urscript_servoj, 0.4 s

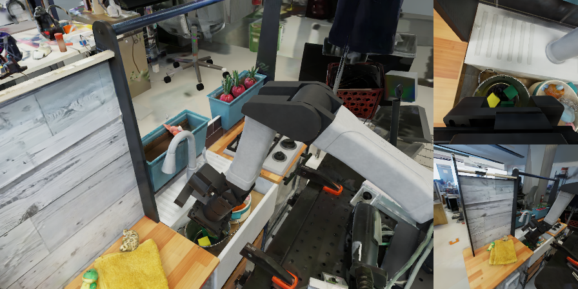R joints 6 156 79 16 5 -8, 447 24 68, 47 -4 -88, 18 -97 14, 26. Camera 132 436 777, 47 -63 -61, -80 -60 0
servoj([0.0983, 2.7276, 1.3707, 0.2748, 0.0864, -0.1416])
rq_move(167)

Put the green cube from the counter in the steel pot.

servoj([0.0975, 2.7276, 1.3707, 0.2753, 0.0863, -0.1428])
rq_move(106)
